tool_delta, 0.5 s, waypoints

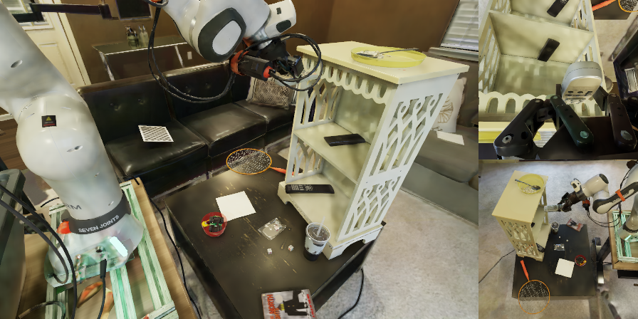R 153 202 707, 57 70 42, -60 1 80, 46. Camera 900, -1 58 81, 100 1 0

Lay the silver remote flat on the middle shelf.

R567413679515504515460
